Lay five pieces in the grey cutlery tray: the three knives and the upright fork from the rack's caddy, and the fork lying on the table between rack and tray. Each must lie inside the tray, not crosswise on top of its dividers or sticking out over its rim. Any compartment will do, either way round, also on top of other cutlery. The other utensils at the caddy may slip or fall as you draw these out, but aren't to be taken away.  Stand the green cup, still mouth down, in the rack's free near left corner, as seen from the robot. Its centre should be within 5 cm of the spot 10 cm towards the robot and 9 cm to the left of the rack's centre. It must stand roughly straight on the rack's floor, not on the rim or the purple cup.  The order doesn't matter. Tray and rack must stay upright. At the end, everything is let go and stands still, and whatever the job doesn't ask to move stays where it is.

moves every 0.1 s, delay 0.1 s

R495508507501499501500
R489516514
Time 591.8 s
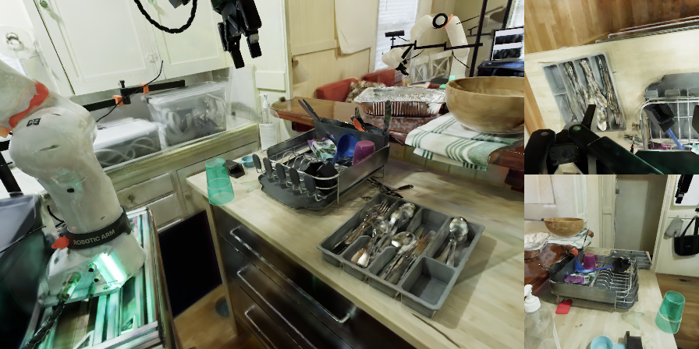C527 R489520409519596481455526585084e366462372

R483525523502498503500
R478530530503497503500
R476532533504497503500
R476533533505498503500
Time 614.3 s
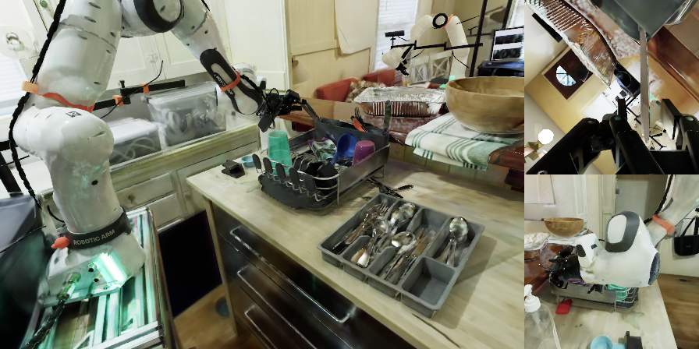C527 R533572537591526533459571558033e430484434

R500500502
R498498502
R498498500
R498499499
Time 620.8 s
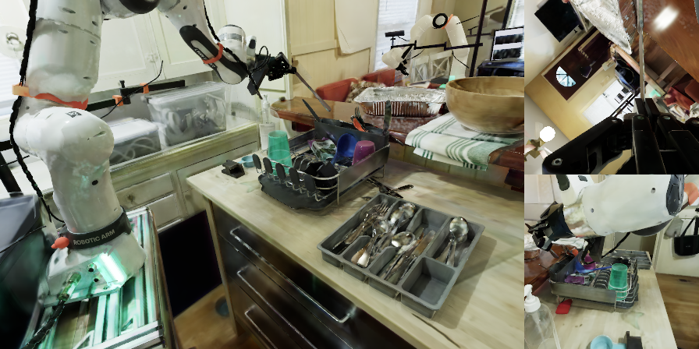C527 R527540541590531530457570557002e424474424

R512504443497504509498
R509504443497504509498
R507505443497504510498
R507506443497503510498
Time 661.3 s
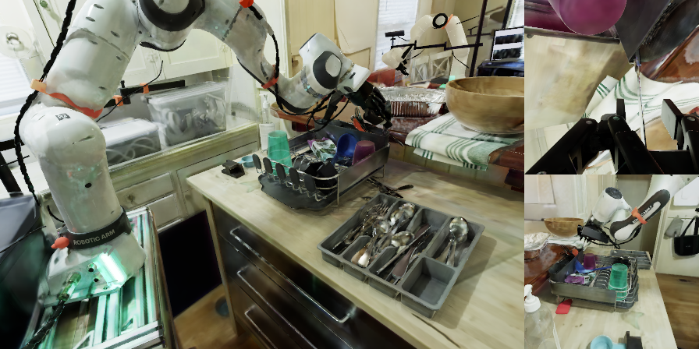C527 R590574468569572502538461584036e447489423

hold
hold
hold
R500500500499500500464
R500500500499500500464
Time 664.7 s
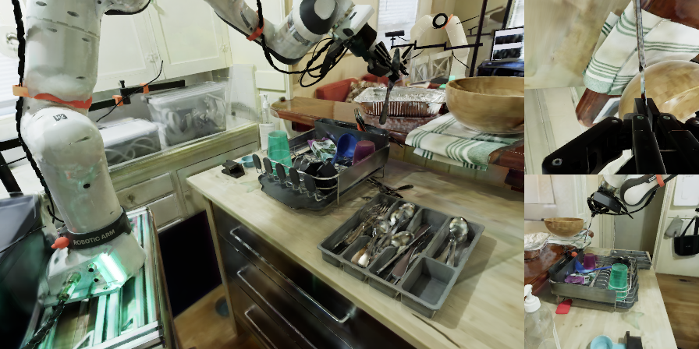C527 R585540454569572501538463584002e435471409

R501497502
R501498502
R501498501
hold
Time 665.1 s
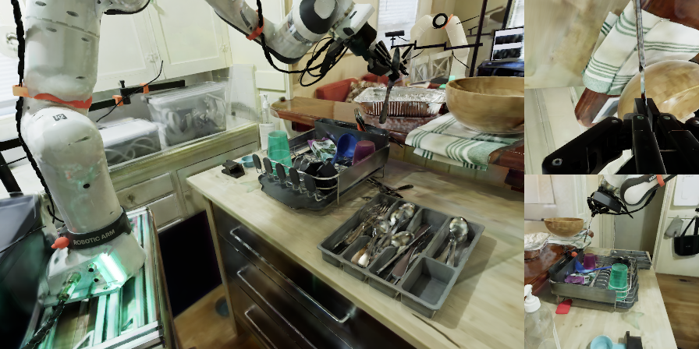C527 R585539454569572501538462584002e435471408

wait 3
R499502492498497501498
R497504484496494503498
R494506473493490505498
R489508465491487507498
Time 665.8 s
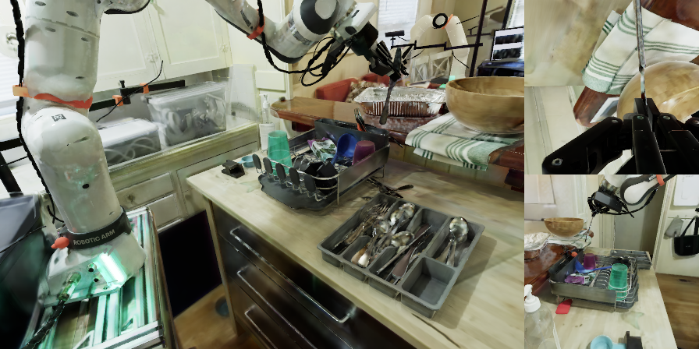C527 R586539451568573502535466587002e435471407

R485510458489485509498
R481511455487483510498
R478514454486482512498
R476516454486482512498
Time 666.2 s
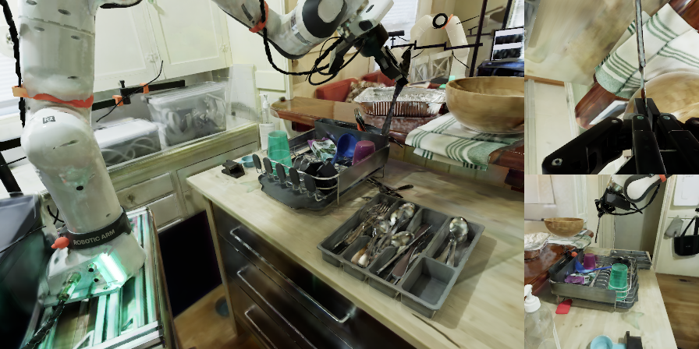C527 R584542438562578503522479595002e435469401

R476518456486482513498
R476521456485481513498
R477523457485481513498
R478525458485481513498
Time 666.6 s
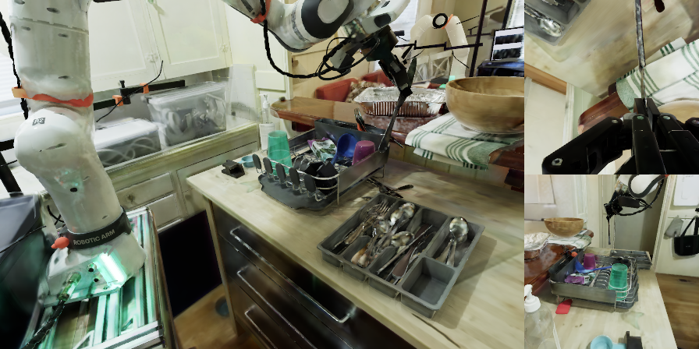C527 R580546424553585502504495600002e434467396

R479527459486481513498
R480528460486481512498
R481530461486482512498
R482531461486482512498
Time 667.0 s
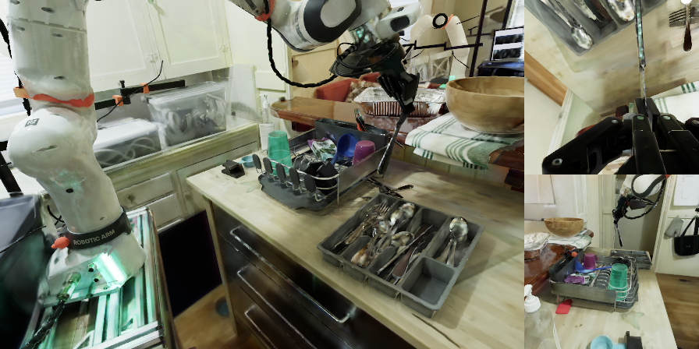C527 R577554412544590499484509598002e435467393

R483534463486482513498
R485536463485482512498
R487538464485482512498
R489540463485482512498
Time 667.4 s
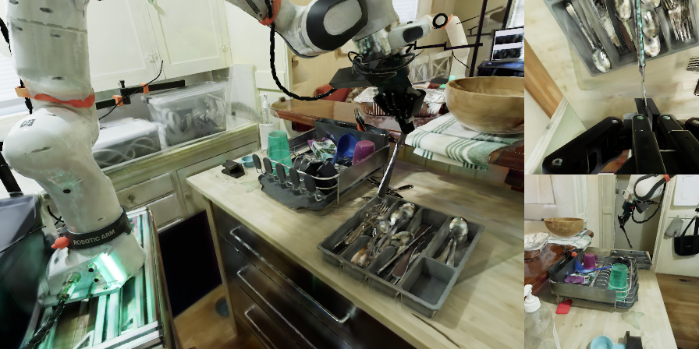C527 R572562401535593494465519592002e437468391

R489540462484482512498
R490539461483483511498
R490540462484483511498
R490540463484484511498
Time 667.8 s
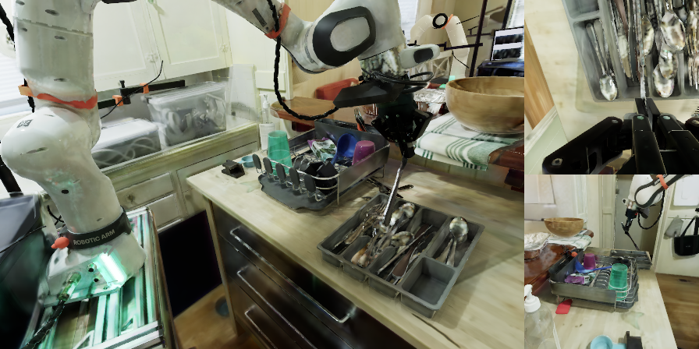C527 R570573391528595487446526580002e440470390

R492544469487487509498
R493548474489491507498
R495542481492494505498
R503543489494496502498
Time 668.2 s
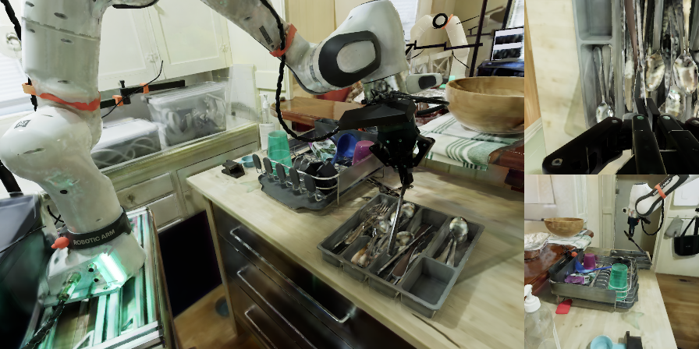C527 R567585385522596481435528571002e445473390

R510544494496498500498
R513540497496499500498
R520540499497500500498
R528540501497500499498
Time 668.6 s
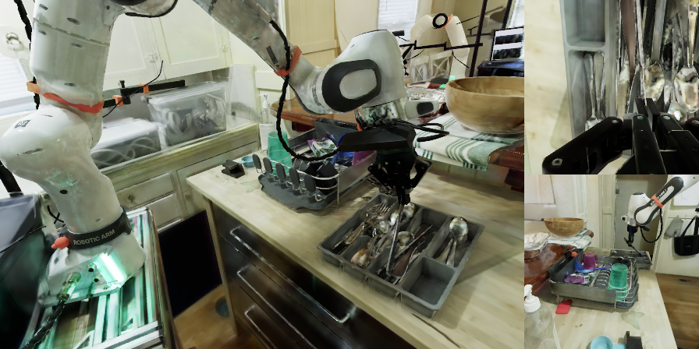C527 R568596385521596481433528569002e451478391

R533537503497501499498
R532540501497501499498
R529541499497502499498
R526539497498502499497
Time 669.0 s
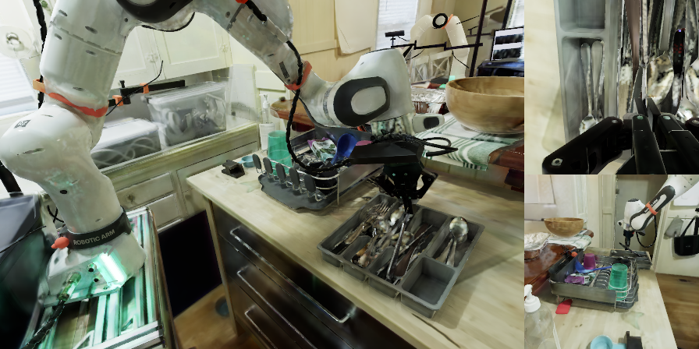C527 R574604387521596480432529568002e457485392

R523534496498503499498
R518525496498503498498
R517521496499503498497
R515518496499502498497
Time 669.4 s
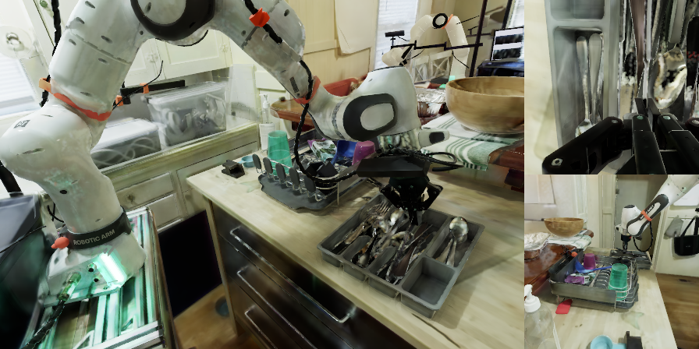C527 R577611387520596480432529568002e461491393

R515517496499502498497
R513514496499502498498
R513515496499502498498
R513516496499502498498
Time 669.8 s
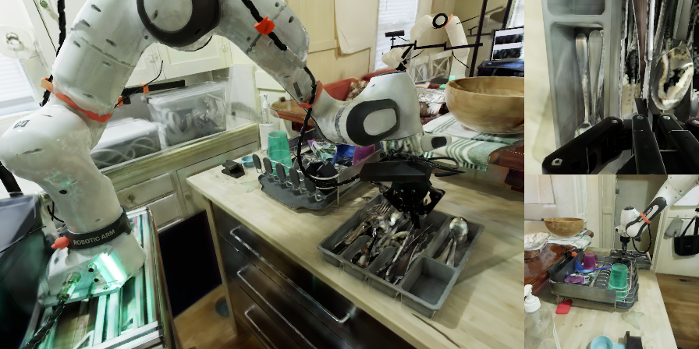C527 R579614387520596479432529568002e463493393

R513517496499502498498
R513517495499502498498
R512515495499502498498
R511512496
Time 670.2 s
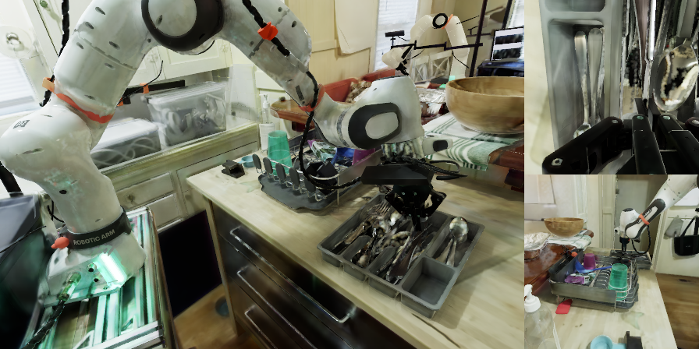C527 R580616387520596479432529568002e464495393

R509510496
R509509496
R508509496
R508509496
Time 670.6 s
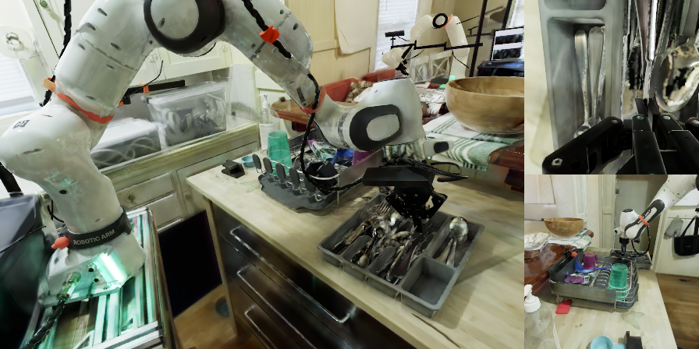C527 R580616387520596479433529568002e465496393

R507508496
R506506497
R504504498
R502500498
